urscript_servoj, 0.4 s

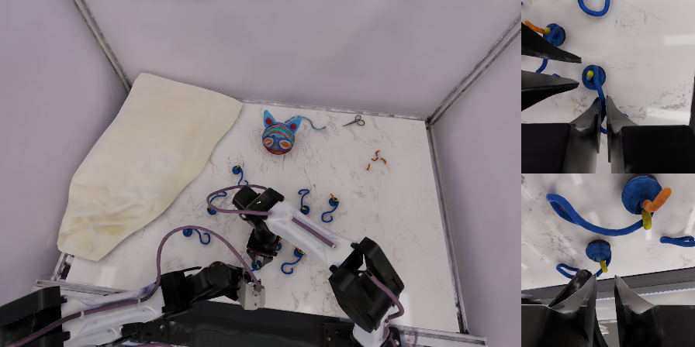R joints 47 114 85 -67 -7 64, 182 -28 58, -17 1 -99, -27 -96 4, 19. L joints -65 79 25 16 3 33, 146 8 39, 27 -73 -63, -92 -1 -38, 5. Camera 54 -30 864, 44 2 -90, 6 -100 1
servoj([0.8127, 1.9904, 1.4767, -1.1779, -0.1169, 1.1100]) # right
rq_move(199) # right
servoj([-1.1428, 1.3797, 0.4280, 0.2705, 0.0539, 0.5795]) # left
rq_move(241) # left

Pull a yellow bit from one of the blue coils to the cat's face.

servoj([0.8195, 1.9965, 1.4378, -1.1301, -0.1234, 1.1148]) # right
rq_move(198) # right
rq_move(255) # left
